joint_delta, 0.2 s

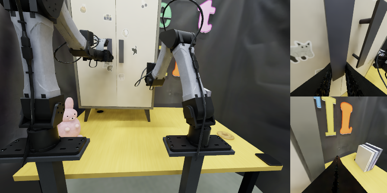R joints 16 120 61 60 45 -1, 537 -205 371, 87 -49 2, -49 -87 0, 0. L joints -2 94 61 29 27 1, 497 136 487, 87 -49 -5, -49 -87 0, 29. Camera -307 -13 447, 96 -11 -26, -10 -99 5

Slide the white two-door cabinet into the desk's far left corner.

R524516531487446496501 L534515511505474499471
